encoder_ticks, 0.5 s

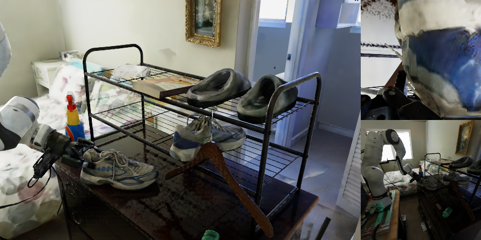R joints 38 25 7 -133 -82 108 157, 484 175 79, 64 -66 -39, 72 70 0, 81. Camera 112 -642 576, 63 68 -38, 73 -68 0
2484,2329,2122,539,1112,3271,3833,81

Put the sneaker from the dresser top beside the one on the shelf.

2419,2009,2144,391,1307,3453,3572,40
